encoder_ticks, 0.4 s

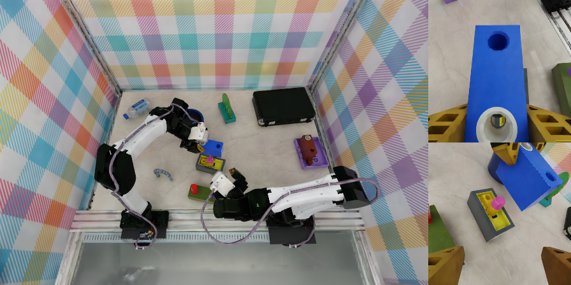R joints 95 71 46 -36 55 25, 116 -29 185, 79 35 -50, 58 -68 44, 69. L joints -26 96 78 -57 44 76, 269 51 185, -13 -71 -69, -96 27 -9, 40. Camera -172 1 967, 50 1 -87, -1 -100 -1
3128,2853,2577,1639,2674,2328,69,1757,3137,2934,1405,2545,2914,40

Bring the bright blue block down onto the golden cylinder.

3128,2853,2577,1641,2674,2328,70,1757,3151,2927,1364,2547,2920,0
